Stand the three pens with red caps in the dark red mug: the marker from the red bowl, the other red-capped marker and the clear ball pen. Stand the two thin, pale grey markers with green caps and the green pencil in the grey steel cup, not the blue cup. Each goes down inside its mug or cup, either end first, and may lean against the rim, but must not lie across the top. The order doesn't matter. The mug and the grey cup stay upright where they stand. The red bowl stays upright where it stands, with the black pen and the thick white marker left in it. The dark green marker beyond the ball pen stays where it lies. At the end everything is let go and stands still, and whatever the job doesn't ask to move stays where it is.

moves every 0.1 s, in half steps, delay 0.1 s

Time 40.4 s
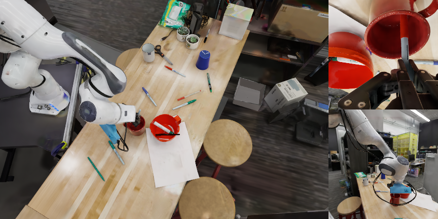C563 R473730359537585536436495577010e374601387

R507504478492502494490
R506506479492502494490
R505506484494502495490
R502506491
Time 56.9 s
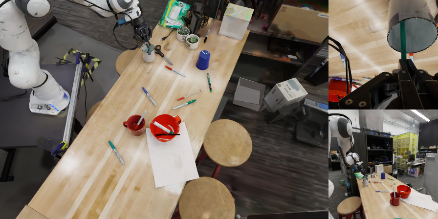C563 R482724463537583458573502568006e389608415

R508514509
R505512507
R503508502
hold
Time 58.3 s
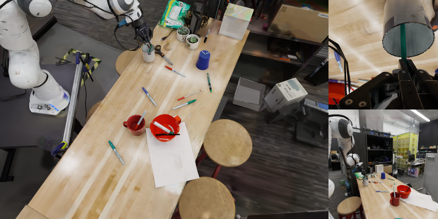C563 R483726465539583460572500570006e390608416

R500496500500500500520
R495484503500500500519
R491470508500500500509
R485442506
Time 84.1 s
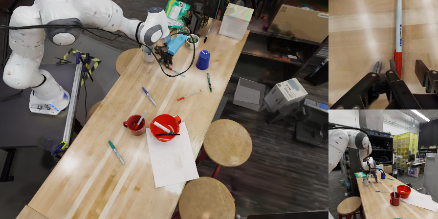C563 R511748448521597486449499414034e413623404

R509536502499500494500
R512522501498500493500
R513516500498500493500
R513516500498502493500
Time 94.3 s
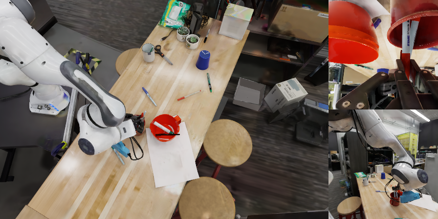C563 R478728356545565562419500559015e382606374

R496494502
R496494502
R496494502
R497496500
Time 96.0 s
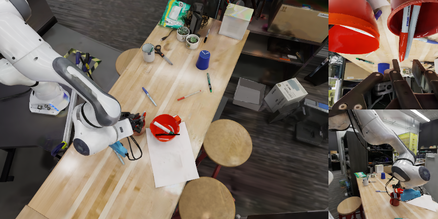C563 R477721355547563562420501560027e378604377

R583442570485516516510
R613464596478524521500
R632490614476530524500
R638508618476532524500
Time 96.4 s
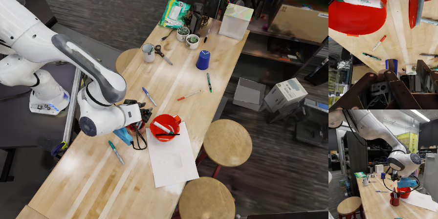C563 R488711364548569554425500566038e375601384

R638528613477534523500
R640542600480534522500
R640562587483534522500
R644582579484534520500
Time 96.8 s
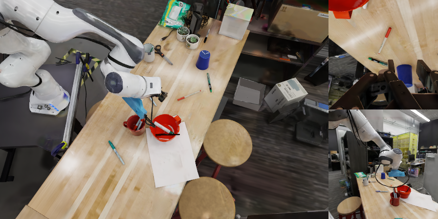C563 R505712384546580538436500577038e380602390

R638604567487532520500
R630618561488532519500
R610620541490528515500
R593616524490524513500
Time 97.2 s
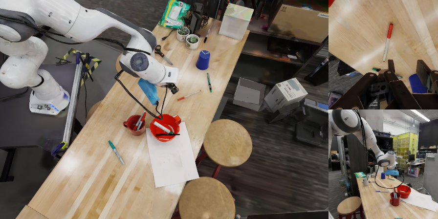C563 R518724397540588526448499585038e394609391

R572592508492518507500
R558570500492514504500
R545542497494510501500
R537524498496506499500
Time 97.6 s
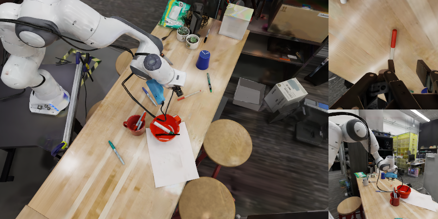C563 R524736399537591520455498589038e405616393

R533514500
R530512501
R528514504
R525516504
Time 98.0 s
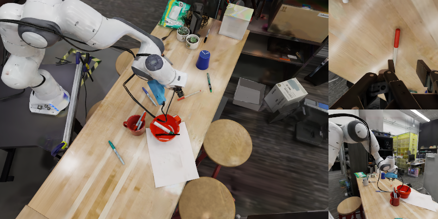C563 R526737398537591519457498590038e406617393

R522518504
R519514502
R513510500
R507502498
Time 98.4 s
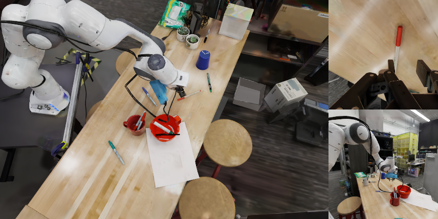C563 R528739399538591518457500590038e408619394

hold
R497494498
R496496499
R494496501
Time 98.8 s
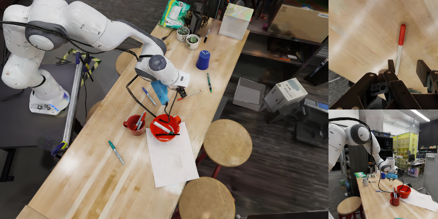C563 R529739399538591518457500590038e409620394

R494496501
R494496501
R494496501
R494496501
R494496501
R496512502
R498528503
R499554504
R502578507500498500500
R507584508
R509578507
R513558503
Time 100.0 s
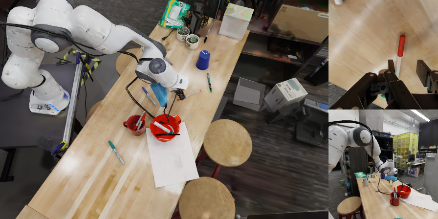C563 R528747399537591517458500591038e412623393

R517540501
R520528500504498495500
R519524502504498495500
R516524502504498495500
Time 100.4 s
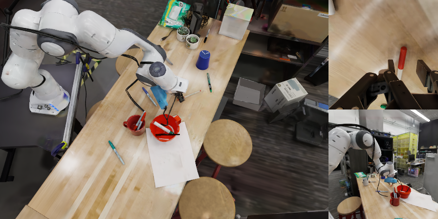C563 R528753399537592516457501591038e415626393

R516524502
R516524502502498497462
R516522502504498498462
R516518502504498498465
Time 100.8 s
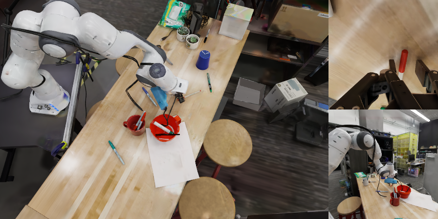C563 R528754399537591516457501590030e416627392

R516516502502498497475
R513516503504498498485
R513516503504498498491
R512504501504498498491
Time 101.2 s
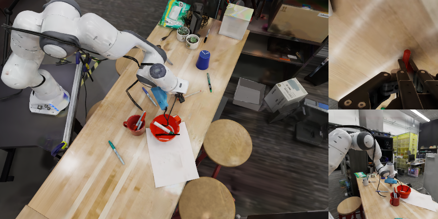C563 R529755399537591517457501590010e416627392

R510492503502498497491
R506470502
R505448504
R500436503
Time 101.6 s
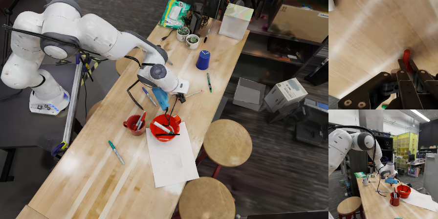C563 R530754399538591517457501590010e416627392

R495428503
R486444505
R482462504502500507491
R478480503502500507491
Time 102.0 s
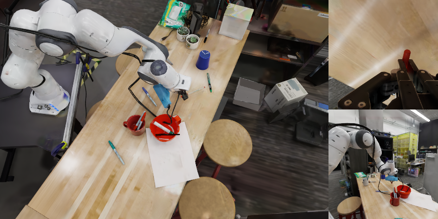C563 R533746399541590518456502590010e414625392

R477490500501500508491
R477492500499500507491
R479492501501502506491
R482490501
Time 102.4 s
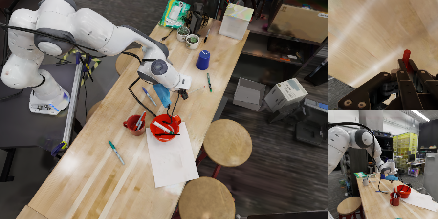C563 R532745399540590518456501590010e413624392

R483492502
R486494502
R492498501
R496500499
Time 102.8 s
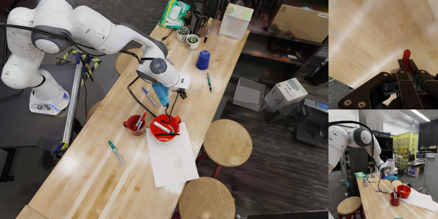C563 R530744400538590519457500590010e412622393

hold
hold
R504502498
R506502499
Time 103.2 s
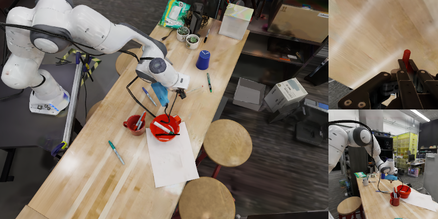C563 R530744400538591518457500590010e411622393

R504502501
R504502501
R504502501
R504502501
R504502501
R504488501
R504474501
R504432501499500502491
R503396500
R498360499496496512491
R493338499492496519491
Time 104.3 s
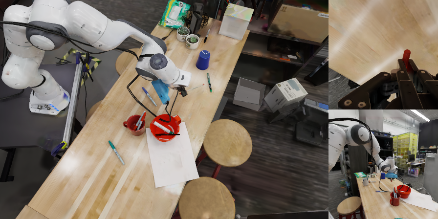C563 R530736399537591517457501590010e408619394

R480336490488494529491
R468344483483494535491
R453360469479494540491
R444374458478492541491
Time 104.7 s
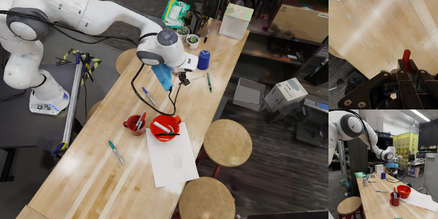C563 R526712397523597511453500588010e400612396

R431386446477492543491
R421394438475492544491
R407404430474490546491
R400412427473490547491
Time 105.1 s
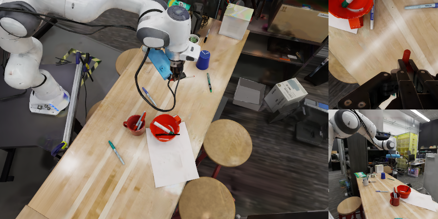C563 R513694388499600498450501587010e396609396

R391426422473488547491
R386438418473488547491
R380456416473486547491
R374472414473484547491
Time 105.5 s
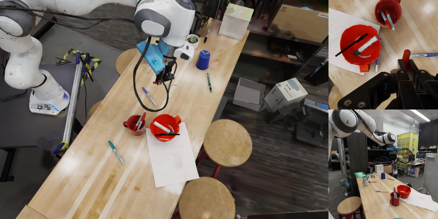C563 R494683373473595482448502585010e394608396

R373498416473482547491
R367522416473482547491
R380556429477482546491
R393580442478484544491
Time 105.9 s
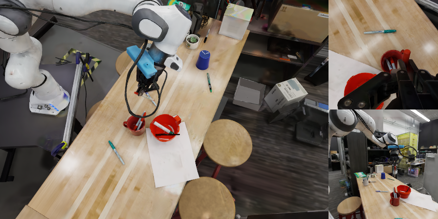C563 R476681358453581464444503583010e392607396

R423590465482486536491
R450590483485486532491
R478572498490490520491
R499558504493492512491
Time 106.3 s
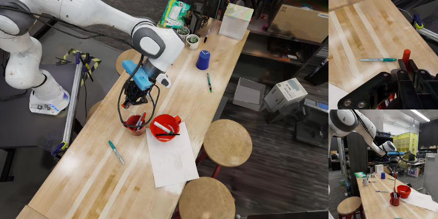C563 R462692350440565454440501580010e393608396

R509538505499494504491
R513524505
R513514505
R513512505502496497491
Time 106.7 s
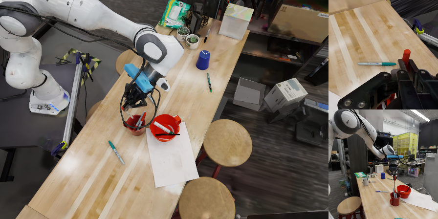C563 R461697350437560451439500579010e396609397

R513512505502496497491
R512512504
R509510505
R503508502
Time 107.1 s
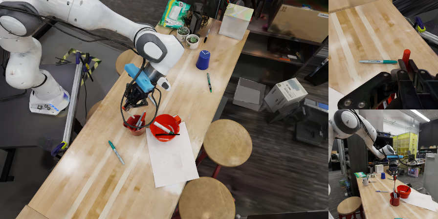C563 R463698351439561450438501578010e396609397

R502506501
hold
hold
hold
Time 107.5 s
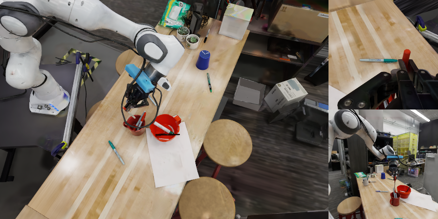C563 R463698351439561450437501578010e397610397

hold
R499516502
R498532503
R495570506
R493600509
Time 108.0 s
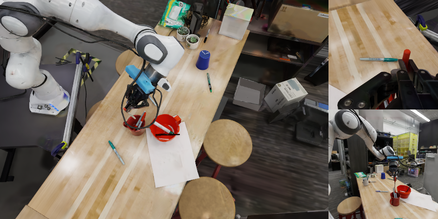C563 R463701351439562450437501577010e397610397

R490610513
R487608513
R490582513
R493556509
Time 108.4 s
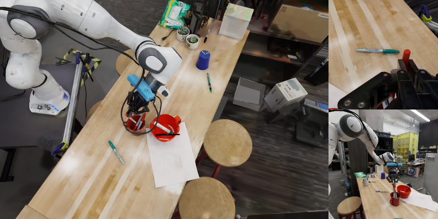C563 R462716351439561449435499576010e402613398

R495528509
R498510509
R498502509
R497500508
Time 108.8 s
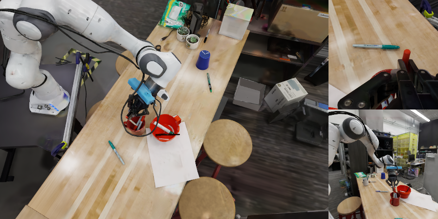C563 R462722352439561449435499576010e404615398

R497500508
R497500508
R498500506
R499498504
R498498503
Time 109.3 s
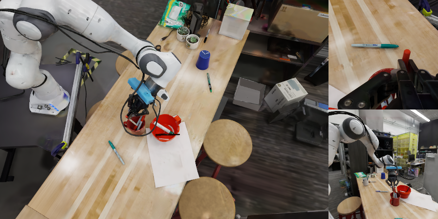C563 R462722352439561450437500578010e404615398

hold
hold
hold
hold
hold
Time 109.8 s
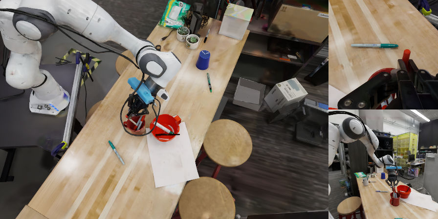C563 R462722353439561450437501578010e404615398

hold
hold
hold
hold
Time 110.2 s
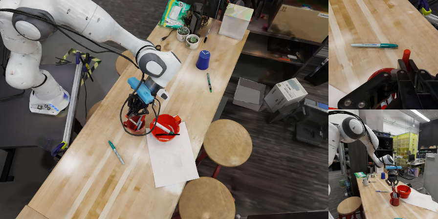C563 R462722353439562451437500578010e404615398

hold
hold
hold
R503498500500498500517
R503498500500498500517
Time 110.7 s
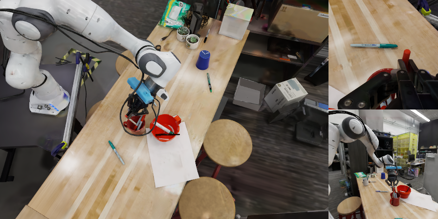C563 R461722353439562451437500578010e403615398

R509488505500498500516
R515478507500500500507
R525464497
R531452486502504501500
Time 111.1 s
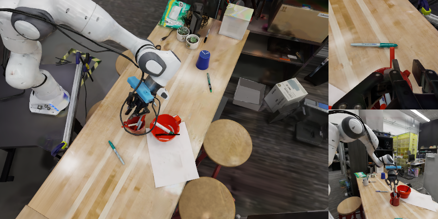C563 R462721353440562450437501578026e403614397

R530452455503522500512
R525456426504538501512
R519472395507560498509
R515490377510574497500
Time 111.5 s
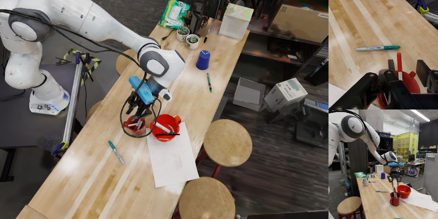C563 R464714348437566458446503584038e403615394

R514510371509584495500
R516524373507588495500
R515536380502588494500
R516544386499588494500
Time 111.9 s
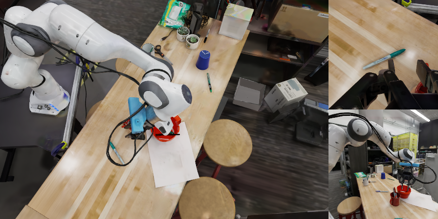C563 R463713328432573491487500599038e409622383

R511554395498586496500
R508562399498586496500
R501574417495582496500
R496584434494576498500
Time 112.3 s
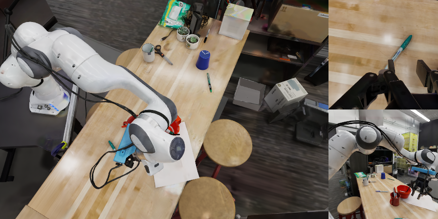C563 R461720311441578523534498594038e413633368

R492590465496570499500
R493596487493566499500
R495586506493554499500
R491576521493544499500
